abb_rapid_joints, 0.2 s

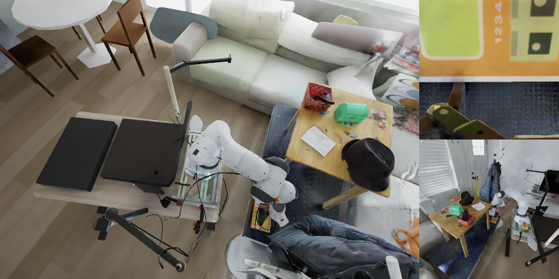R joints -29 80 15 -98 55 195 -75, 484 -197 2, 18 -4 -98, 12 99 -2, 87. Camera 68 -441 1499, -7 47 -88, 99 15 0
MoveAbsJ [-28.7,79.7,14.7,-97.7,55.2,194.8,-75.2], vmax, fine, tool0;
g_MoveTo 87.4;

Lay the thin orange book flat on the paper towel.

MoveAbsJ [-29.8,80.0,16.6,-97.8,55.9,195.7,-74.1], vmax, fine, tool0;
